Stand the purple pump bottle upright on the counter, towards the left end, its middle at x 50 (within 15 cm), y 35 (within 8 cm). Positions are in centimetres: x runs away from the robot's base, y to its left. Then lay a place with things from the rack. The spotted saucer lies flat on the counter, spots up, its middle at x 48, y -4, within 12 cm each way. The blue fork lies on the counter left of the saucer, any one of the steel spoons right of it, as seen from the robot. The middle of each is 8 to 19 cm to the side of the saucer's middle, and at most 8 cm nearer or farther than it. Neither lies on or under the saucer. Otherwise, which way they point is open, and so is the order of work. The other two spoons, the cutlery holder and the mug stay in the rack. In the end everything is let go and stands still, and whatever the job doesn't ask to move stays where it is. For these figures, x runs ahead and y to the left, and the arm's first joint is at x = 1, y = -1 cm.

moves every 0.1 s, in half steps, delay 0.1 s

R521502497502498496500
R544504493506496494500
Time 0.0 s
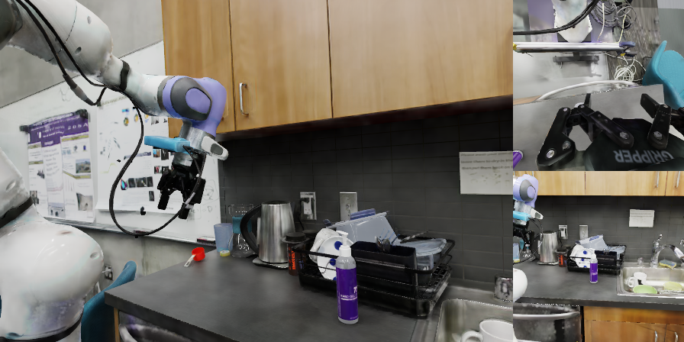C501 R446531438466593489427481566088e402454348

R573504490510492490500
R596506486514488488500
R602506485515488487500
R605506486515486487500
R606506487514486485500
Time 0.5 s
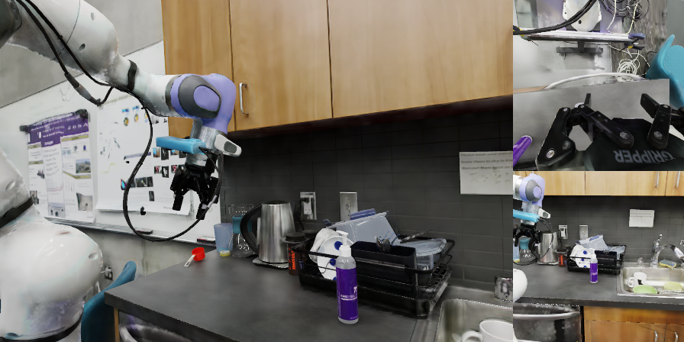C501 R458532436471596494424481562088e403453348

R609506488514486485500
R581502492509488488500
R583502491509488488500
R590500492511488487500
R605498490513486486500
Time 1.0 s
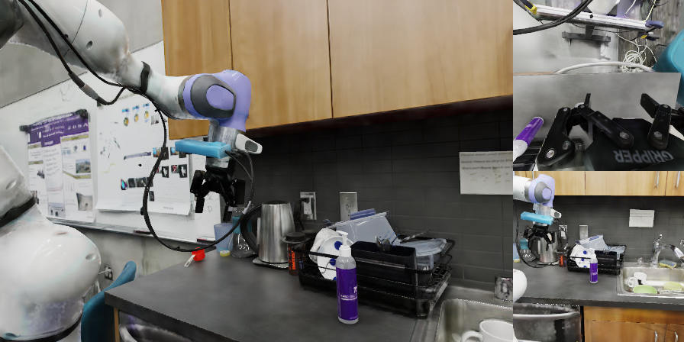C501 R473534434479598500419482556088e405453348

R583496491510488490500
R586498489509488488500
R592498491511488487500
R605498490512486484500
R585498490507488489500
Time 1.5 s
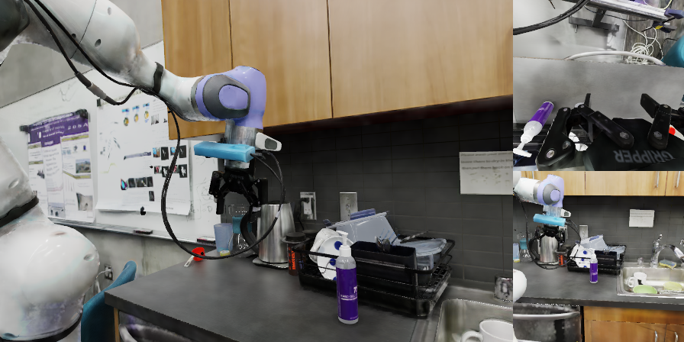C501 R487534432485599506415484551088e407452350

R588498488507488489500
R594498492508488486500
R607500489512486484500
R586498489509488488500
R588500488509488488500
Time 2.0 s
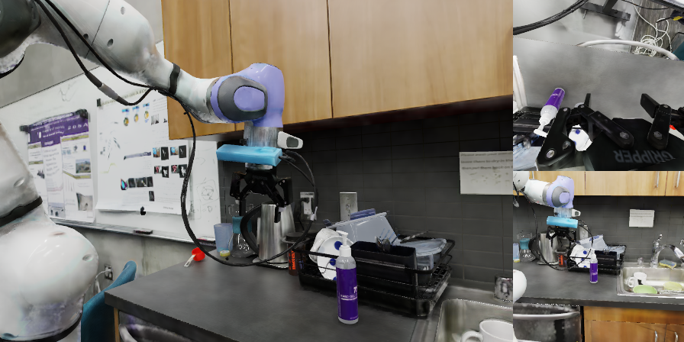C501 R502535430491599513412487545088e411452352

R593502490508488486500
R605502490512486484500
R584502493509488488500
R587504494510488490500
R590506496512488489500
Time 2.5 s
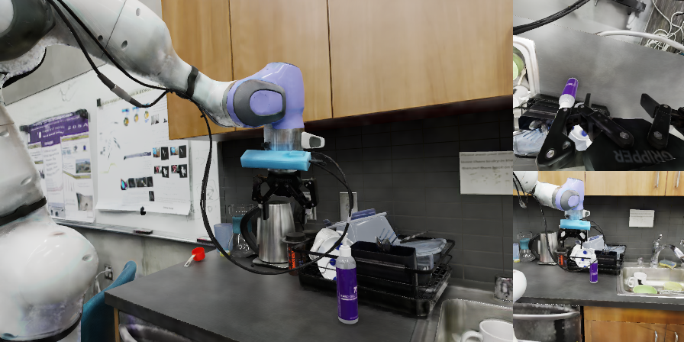C501 R516537427498598518408491539088e416451355

R604508496514488488500
R581506497510490490500
R584508498510490490500
R583508500510488490500
R585508499512488489500
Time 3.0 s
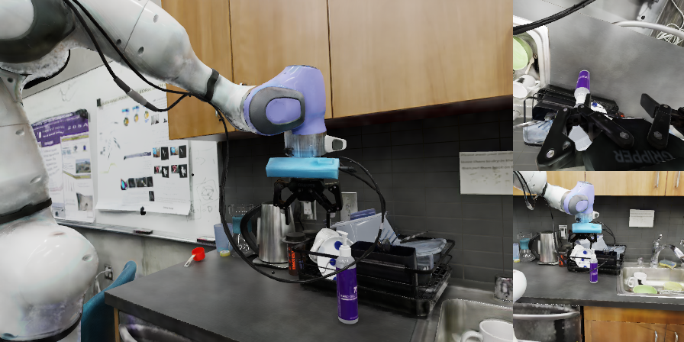C501 R528539426502597523406494535088e420451359

R580508498510490490500
R563504501507492492500
R555502503507492492500
R549498504507492492500
R546498504505494493500
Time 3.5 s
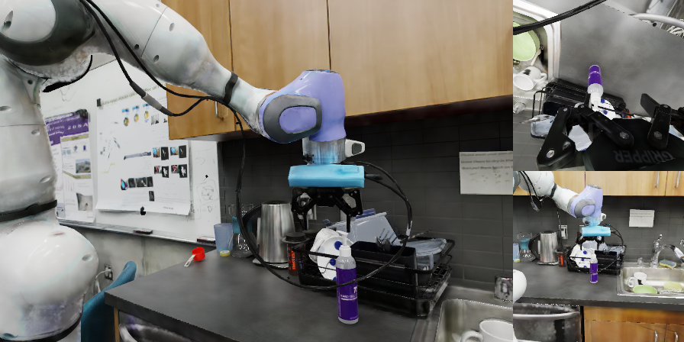C501 R539542424506596529405496531088e426451364

R541498504505494493500
R540496505505494493500
R538496506505494493500
R537496504506494494500
R534496503504494495500
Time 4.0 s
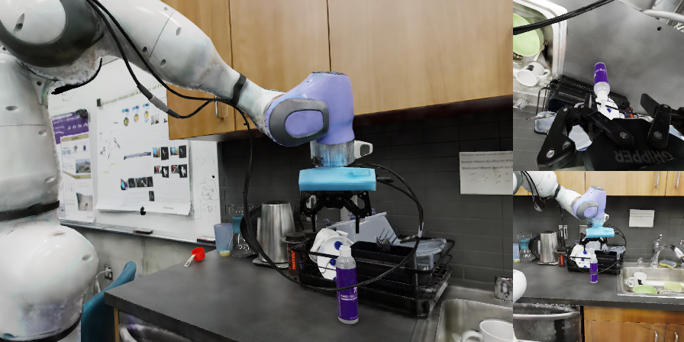C501 R543543424507595531404498529088e428452366

R530496504504496495500
R525494504501496495500
R519494505501496495500
R517492506
R517492506
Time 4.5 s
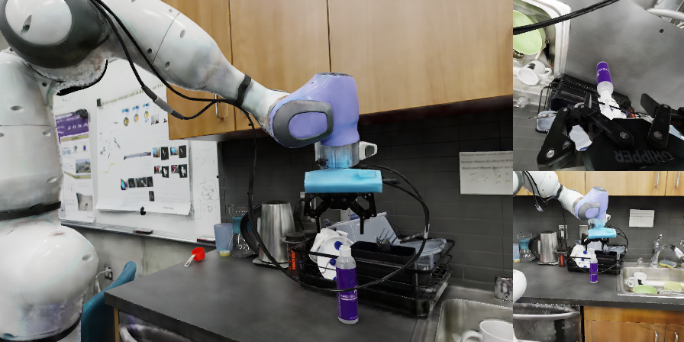C501 R545543424508594532404498528088e430452368

R516492504
R515494505
R509496504
R505498504
R501500502
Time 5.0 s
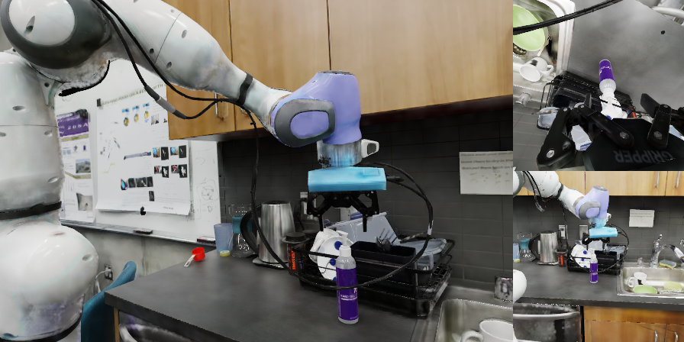C501 R547542424509594533404500527088e430452368

hold
hold
hold
R502514511501500502478
R506528522501500502478
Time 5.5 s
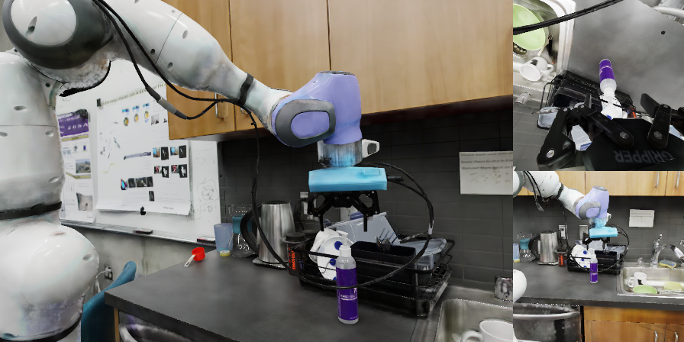C501 R548542424509594533404500526088e431452369

R510544533500500500480
R514556540498500501491
R515558542
R517556541
R516546535
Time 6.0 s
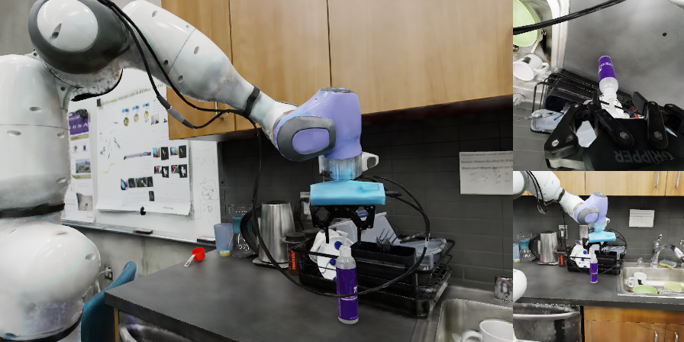C501 R549550431509594534404499526066e435453374

R515540530
R511528524
R508520518
R504510511
R502504508
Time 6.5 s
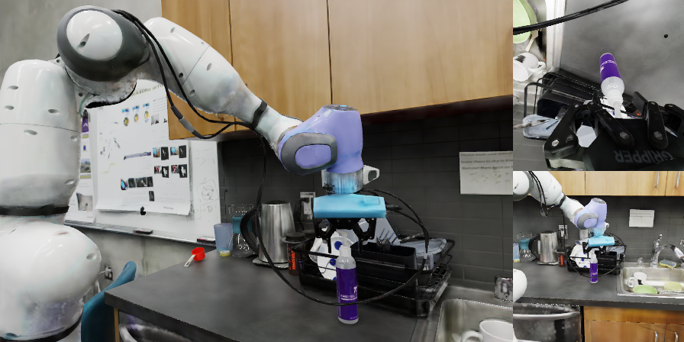C501 R551557435508594533404499526066e438455380

R500502504
R500500504
R498500504500500500460
R498500504500500500460
R499500503500500500460
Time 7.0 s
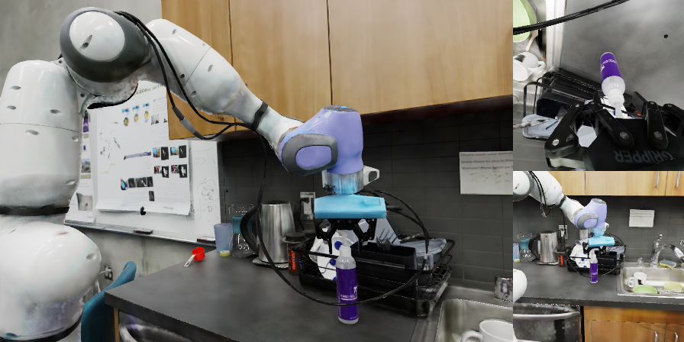C501 R551557436509594533404500526059e439455381

R500502500500500500460
R501502497500502500460
R501502497500502500467
R500502496500502500473
R501502497500502500473
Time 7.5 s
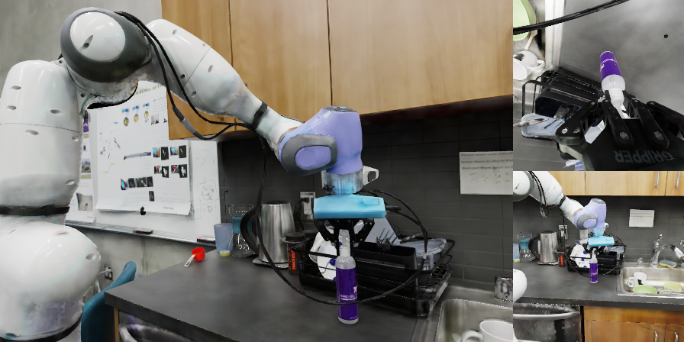C501 R551557436509594533403500526028e439455381

R501500497500502500473
R499500498
R499502498
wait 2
R493480500
R487458498
R460430511500498500490
R433404525
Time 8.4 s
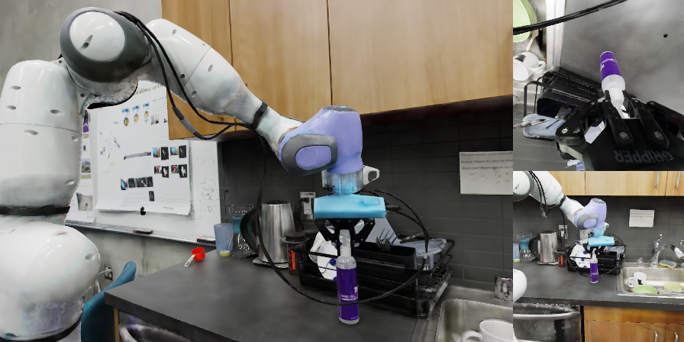C501 R551556436509594532404500527027e438455380

R408412541501494502490
R392434549502492503490
R385462548502490503490
R409482530502492503490
R415488528501494502490
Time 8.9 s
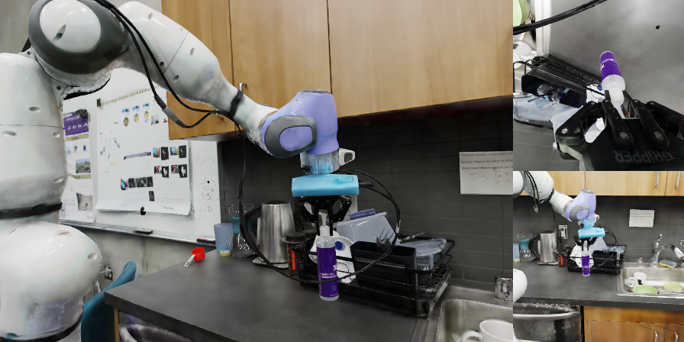C501 R540546445509594533403501523027e431452373

R416488530501494502490
R407486540500494500490
R424484532
R422482533502494499490
R421484534502494499490
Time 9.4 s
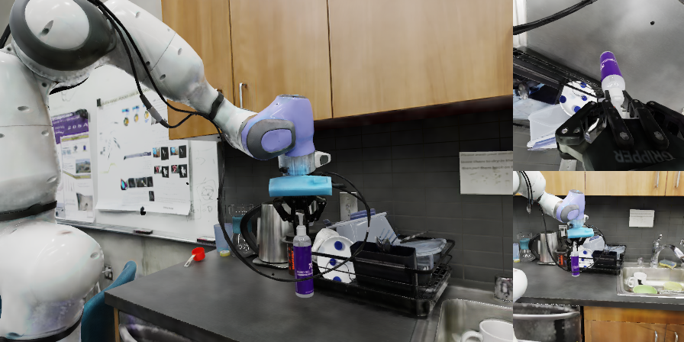C501 R527547452506594533402499520027e426451369

R412484539502492499490
R429484529
R426484531
R422484533502494499490
R412484539502494499490
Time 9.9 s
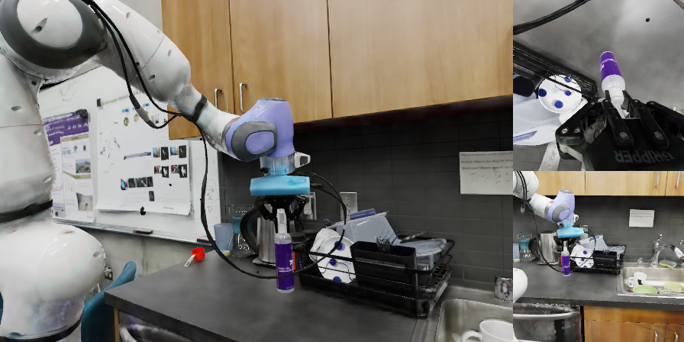C501 R515546460505594533401499516027e423451367

R429484529
R427484530501494497490
R425486530501494497490
R415486537502494499490
R431486528
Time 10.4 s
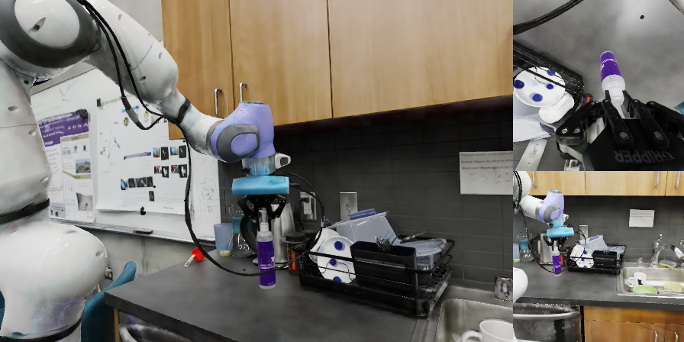C501 R502546467503594533401499512027e420451365

R429486529502494499490
R426486531502494499490
R415486537501494497490
R431486528
R429484529501494497490
